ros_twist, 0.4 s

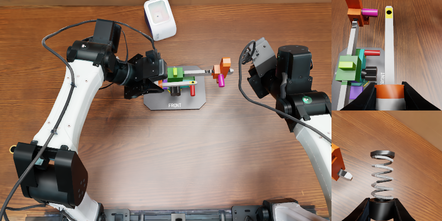R 393 -216 209, 72 6 -70, 42 -84 36, 22. L 346 55 207, 0 -75 -66, -100 -1 2, 25. Camera 49 44 896, 31 -1 -95, -2 -100 0

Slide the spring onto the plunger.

right_twist: {linear: {x: -0.016, y: 0.046, z: 0.054}, angular: {x: -0.34, y: -0.31, z: 0.54}}
right_gripper: {position: 0.000}
left_twist: {linear: {x: -0.001, y: -0.001, z: 0.000}, angular: {x: -0.01, y: 0.00, z: -0.01}}
left_gripper: {position: 0.000}
